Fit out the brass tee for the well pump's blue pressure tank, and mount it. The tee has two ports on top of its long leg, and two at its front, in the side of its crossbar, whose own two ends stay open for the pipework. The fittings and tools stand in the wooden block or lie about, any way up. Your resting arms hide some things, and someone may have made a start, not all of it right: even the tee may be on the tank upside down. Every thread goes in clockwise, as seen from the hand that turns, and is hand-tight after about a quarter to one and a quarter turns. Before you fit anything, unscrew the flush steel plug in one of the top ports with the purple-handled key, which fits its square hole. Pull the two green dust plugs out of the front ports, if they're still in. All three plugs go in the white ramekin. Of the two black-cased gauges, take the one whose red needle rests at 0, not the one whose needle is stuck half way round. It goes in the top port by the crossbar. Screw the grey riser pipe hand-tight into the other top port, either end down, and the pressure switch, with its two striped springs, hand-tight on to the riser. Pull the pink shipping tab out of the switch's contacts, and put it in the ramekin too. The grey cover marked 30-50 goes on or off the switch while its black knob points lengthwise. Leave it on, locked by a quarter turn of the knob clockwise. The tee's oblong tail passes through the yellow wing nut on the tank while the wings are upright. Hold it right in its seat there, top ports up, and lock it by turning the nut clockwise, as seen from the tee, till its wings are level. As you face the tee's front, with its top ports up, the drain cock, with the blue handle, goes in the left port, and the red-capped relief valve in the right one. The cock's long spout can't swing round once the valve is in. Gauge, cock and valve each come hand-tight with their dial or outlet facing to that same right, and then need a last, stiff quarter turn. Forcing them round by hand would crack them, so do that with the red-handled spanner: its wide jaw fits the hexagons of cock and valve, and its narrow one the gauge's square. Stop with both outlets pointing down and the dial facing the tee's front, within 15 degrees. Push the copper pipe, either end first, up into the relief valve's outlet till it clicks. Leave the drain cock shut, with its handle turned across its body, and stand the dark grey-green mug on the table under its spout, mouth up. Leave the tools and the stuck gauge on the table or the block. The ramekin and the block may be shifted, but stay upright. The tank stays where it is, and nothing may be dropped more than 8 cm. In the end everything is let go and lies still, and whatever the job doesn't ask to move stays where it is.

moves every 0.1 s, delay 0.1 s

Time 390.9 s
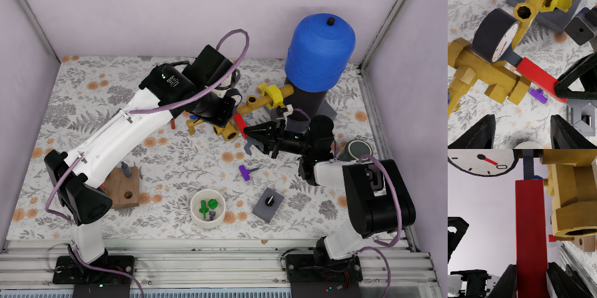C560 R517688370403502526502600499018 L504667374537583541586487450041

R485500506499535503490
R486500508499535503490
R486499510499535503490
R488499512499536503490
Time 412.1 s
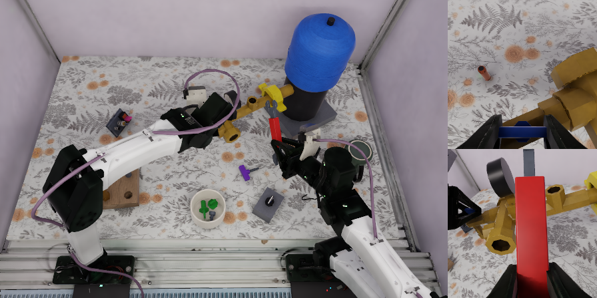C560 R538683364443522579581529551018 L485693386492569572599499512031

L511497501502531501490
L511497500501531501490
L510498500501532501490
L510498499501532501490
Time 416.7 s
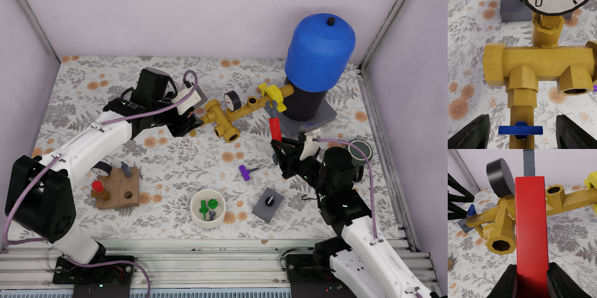C560 R538683364443522579581529551018 L487689386562566542552506415049

L485500490494498501500
L480491490495496500500
L478485489495492498500
L477480487495488497500
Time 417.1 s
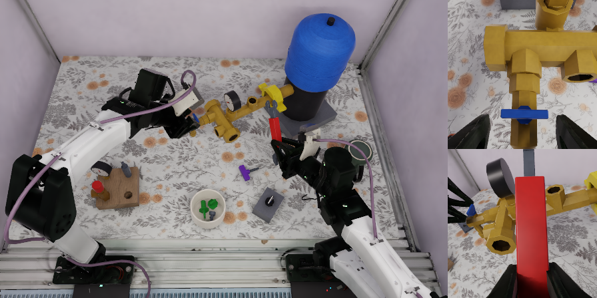C560 R538683364443522579581529551018 L483691385560569540554503416049

L478483484494484495500
L478490483491480495500
L476499483489476496500
L475502484487473496500
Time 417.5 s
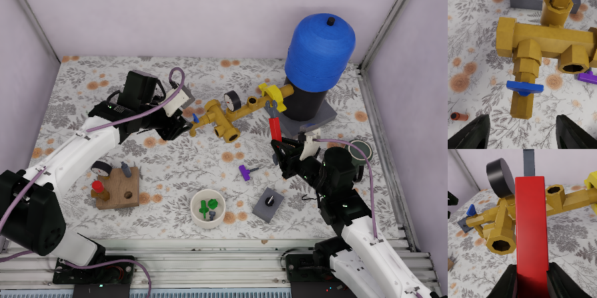C560 R538683364443522579581529551018 L478687381557569544563498422049

L474503485487471496500
L474502484488471495500
L474503485488471495500
L475503484488471495500
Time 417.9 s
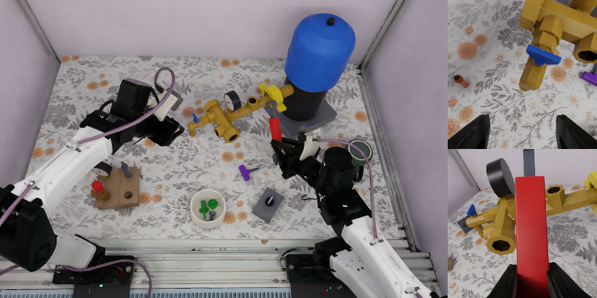C560 R538683364443522579581529551018 L471689377548572550580488441049

L476503484488471496500
L476504483488471496500
L476505482488471496500
L475506482488471496500
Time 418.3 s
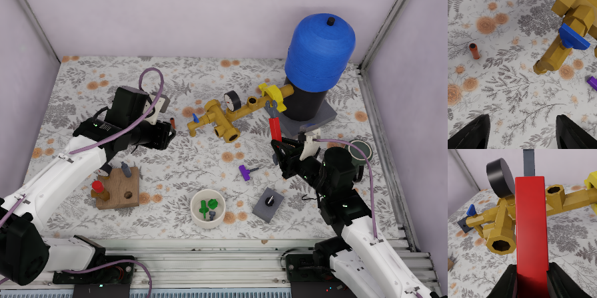C560 R538683364443522579581529551018 L465690373538576553591479464049

L476505482488471496500
L476505481488472496500
L476506481488472496500
L475506480488472496500
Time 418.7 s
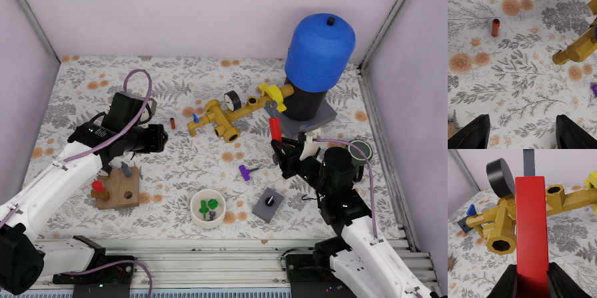C560 R538683364443522579581529551018 L460691369529580553596473489049

L474507481488471497500
L473507481488471497500
L473507481488471497500
L473505480488471497500
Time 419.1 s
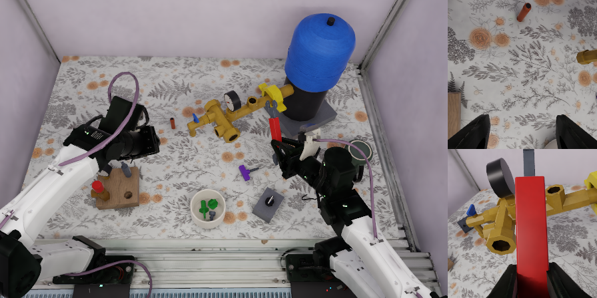C560 R538683364443522579581529551018 L454693365520584550594469514049

L473504480488471497500
L474503480488471497500
L473501481489470497500
L472499483490470498500
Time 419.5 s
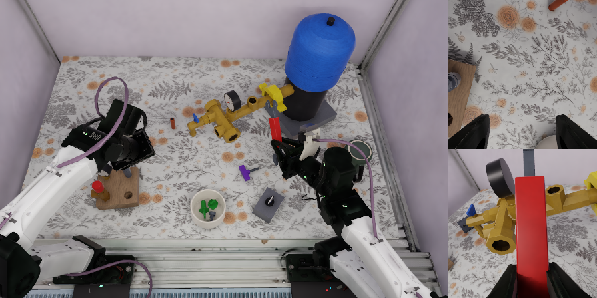C560 R538683364443522579581529551018 L450696359512589543587469539049

L473497484491470498500
L473495484491470498500
L474494485491470497500
L474494484491471497500
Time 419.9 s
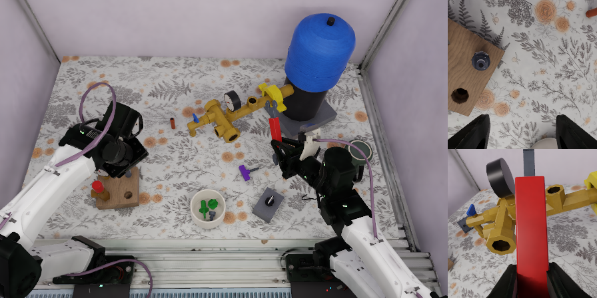C560 R538683364443522579581529551018 L444698355506593535573472562049

L474495484491471498500
L475496483490472498500
L476496482489472498500
L477497482489472497500
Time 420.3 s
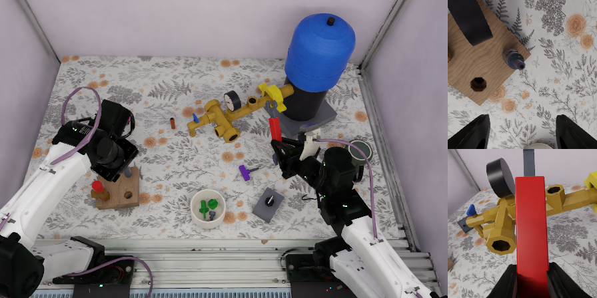C560 R538683364443522579581529551018 L438699351501596528554476580049

L478498481488472497500
L480500481487473496500
L480499481487473496500
L481499481487473496500
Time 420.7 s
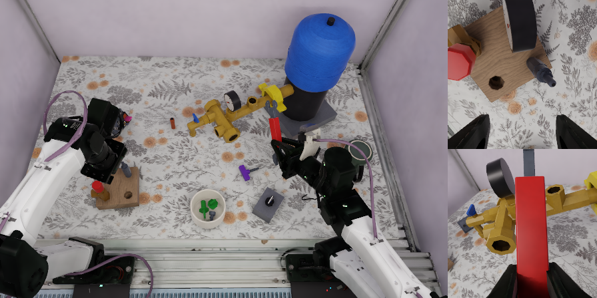C560 R538683364443522579581529551018 L432699348498598520532482593049

L481499481488474497500
L483499482488476497500
L487498484490482498500
L489497486491484498500
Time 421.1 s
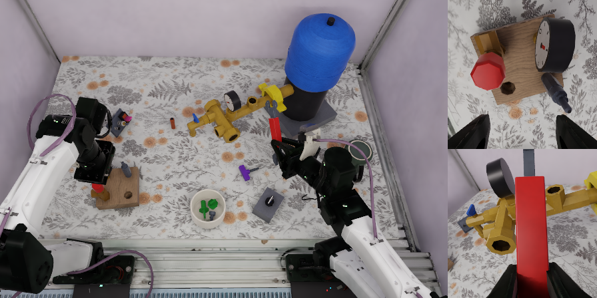C560 R538683364443522579581529551018 L427700345498599511509489599049

L491496487492486498500
L490496487492486498500
L491496487492487498500
L491496487492488499500
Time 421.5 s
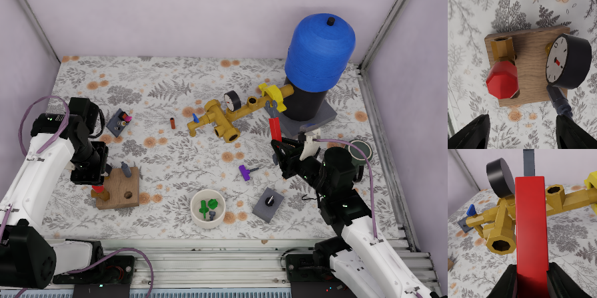C560 R538683364443522579581529551018 L424701343499600506497494600049

L492496488493488499500
L493496489493489499500
L495495490494492499500
L497495490495494499500
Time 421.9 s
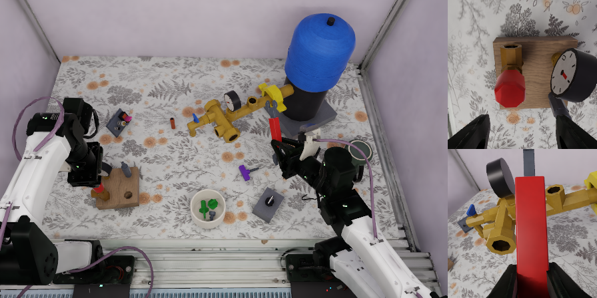C560 R538683364443522579581529551018 L422702342500600503488497599049

L498494491495496500500
L499494491496497500500
L498494491496497500500
L498494492496497500500
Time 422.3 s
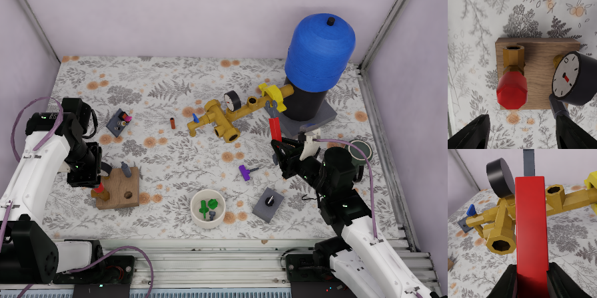C560 R538683364443522579581529551018 L422702341500600502486498599049

L499495492496497500500
L499497494497498500500
L500500495497499500500
L500501497
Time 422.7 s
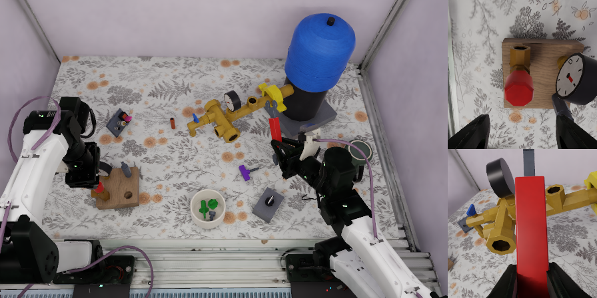C560 R538683364443522579581529551018 L421700340500600500484500599049

hold
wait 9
L500503505502503501500
L500506508504505501500
L501510508504506501500
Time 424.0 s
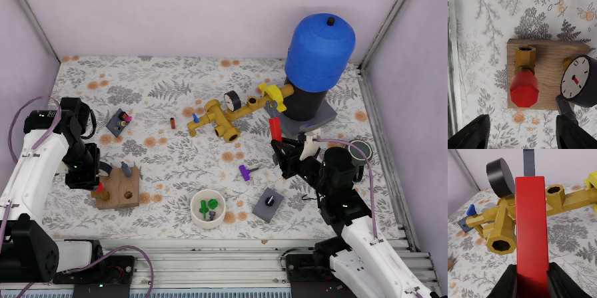C560 R538683364443522579581529551018 L421700340500600499484501599049

L501515505503506501500
L501519501501505501500
L500521498500503501500
L500520498
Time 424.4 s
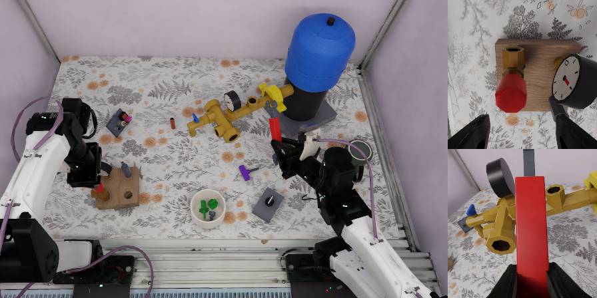C560 R538683364443522579581529551018 L421703342500600502486498599049

L500520497499503501500
L500517497
L500515496
L499515496
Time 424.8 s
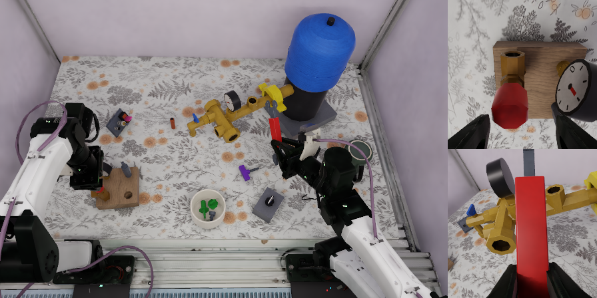C560 R538683364443522579581529551018 L421707342500600502486498599049

L499516495
L500514495
L500514494498502501500
L500514493498502501500
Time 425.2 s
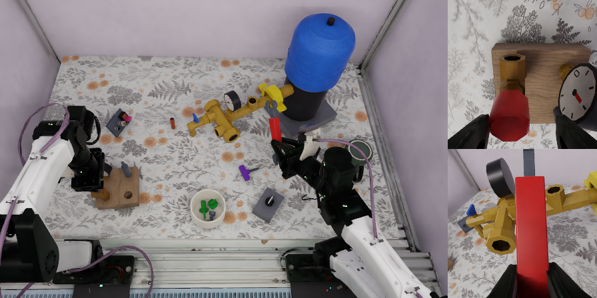C560 R538683364443522579581529551018 L421709342500600502486498599049

L500512493498502501500
L500510493498502501500
L500507495
L500507494
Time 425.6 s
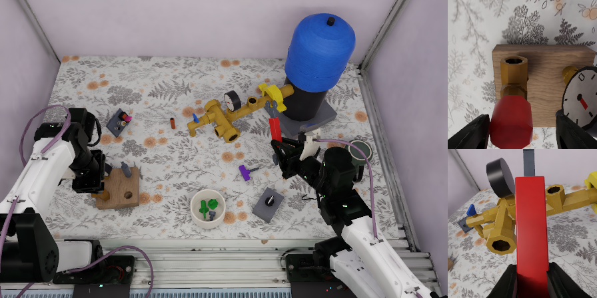C560 R538683364443522579581529551018 L421711341500600501486499599049

L500507494
L500507494498502501500
L499506495
L499503497
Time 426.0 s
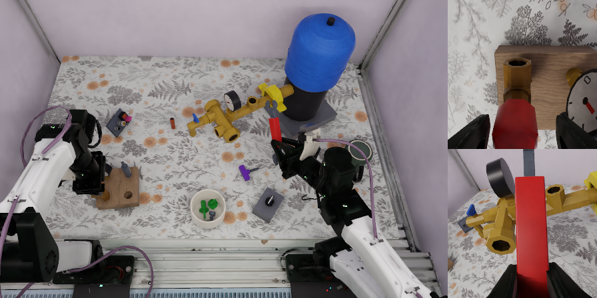C560 R538683364443522579581529551018 L421712340500600500486500599049

L499501499500501501460
L499500499500501501460
L498499500500500501464
L498499500500500501475
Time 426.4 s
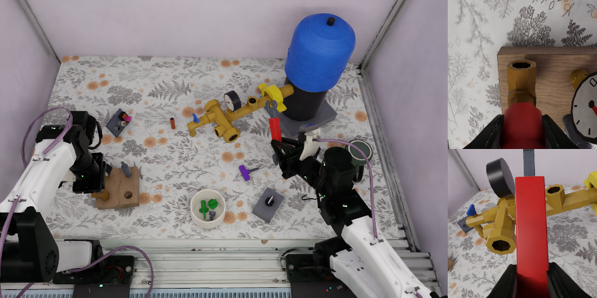C560 R538683364443522579581529551018 L421713340500600499487501599026

L498499500500500501475
L499499500500500501475
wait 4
L499493495498500500490
L500488490496500500490
L500479491496500500490
L501471493497501500490
L501468495498500500490
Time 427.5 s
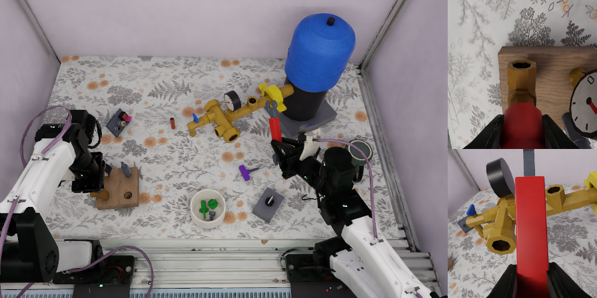C560 R538683364443522579581529551018 L421711340500600499488501599026

L502469497500500500490
L504475500501501498490
L505479502502502498490
L507484503504504496490
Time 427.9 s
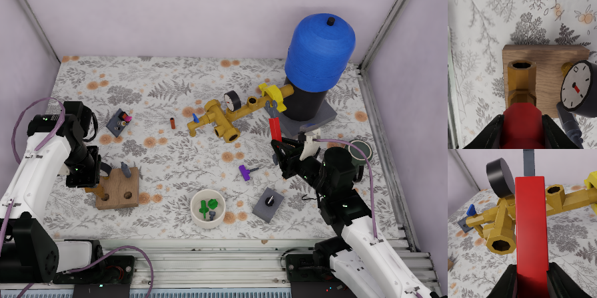C560 R538683364443522579581529551018 L420703340498600499488501599026

L508487503506507495490
L512488502509511493490
L515489501513515491490
L518492500515518490490
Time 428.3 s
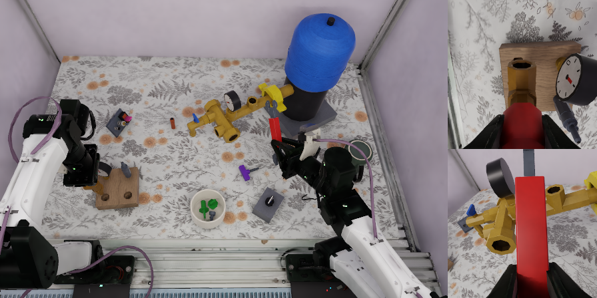C560 R538683364443522579581529551018 L421700340498600504493496600026

L521497498517521489490
L523499499517523489490
L524499503518523489490
L525497506520524490490
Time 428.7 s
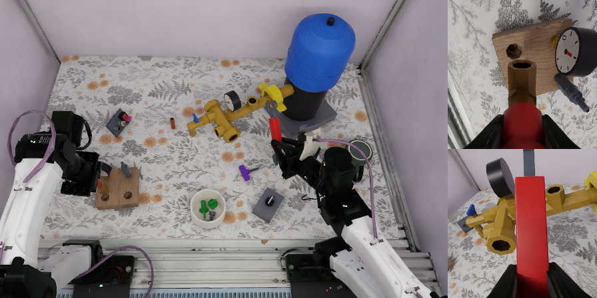C560 R538683364443522579581529551018 L424699337505598518510482598026

L525496508520524490490
L525496510521524491490
L526494511522525491490
L526494512523525492490
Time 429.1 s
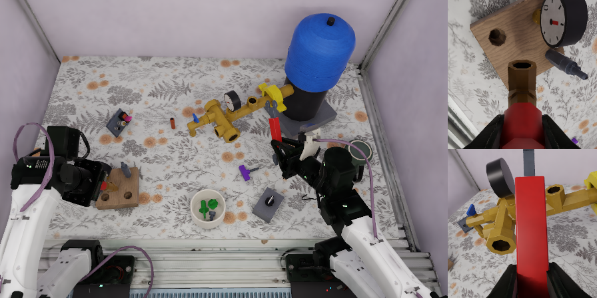C560 R538683364443522579581529551018 L428699336514594532528465590026

L527492513523525492490
L527491515524525493490
L527489516525524493490
L528489517526524494490
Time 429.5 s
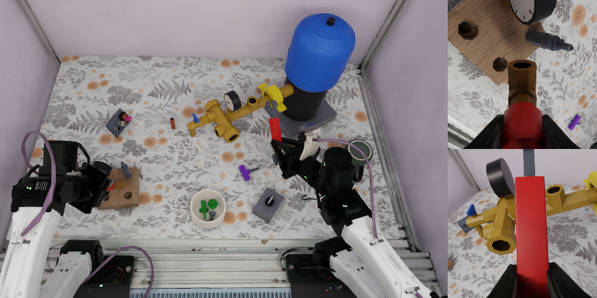C560 R538683364443522579581529551018 L432700336524587544543450575026

L528487517527524495490
L529485518527525495490
L529484518528525496490
L530482518529526496490
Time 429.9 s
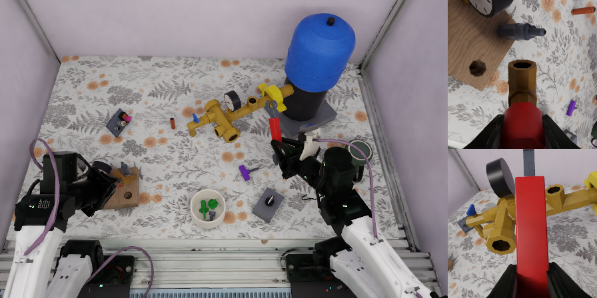C560 R538683364443522579581529551018 L436700338532577555554437556026

L531481518529526497490
L531479519530525497490
L532477519532525498490
L532476519533525498490
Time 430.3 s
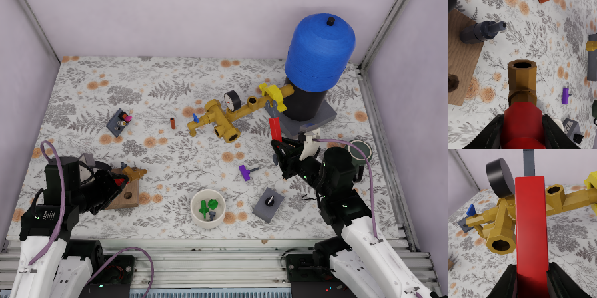C560 R538683364443522579581529551018 L441700341542566562563430532026

L532474519534524498490
L532472519534524498490
L532472518534524499490
L532470517535523499490
